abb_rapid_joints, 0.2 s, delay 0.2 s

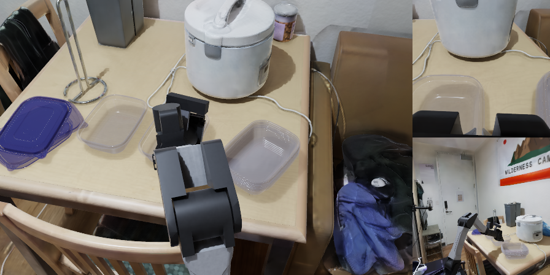R joints 25 121 74 19 31 15, 527 162 65, 91 -14 -40, -15 -99 0, 7. Camera -116 8 753, 68 14 -72, 20 -98 0
MoveAbsJ [25.1,120.6,73.9,18.9,30.5,14.8], vmax, fine, tool0;
g_MoveTo 7.0;

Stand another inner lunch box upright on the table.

MoveAbsJ [25.0,120.8,73.9,18.8,29.7,14.5], vmax, fine, tool0;
g_MoveTo 0.0;
